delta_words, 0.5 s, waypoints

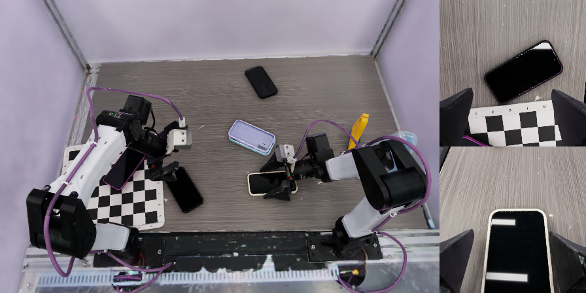R 103 913 399, -97 24 -8, -7 6 100, 89. L -159 804 415, 66 75 1, 3 -1 -100, 89. Camera 948, -3 86 50, 100 4 0

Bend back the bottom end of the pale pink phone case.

R left 4 down 20 away 7 tipaway 2 open 1 L right 0 open 1
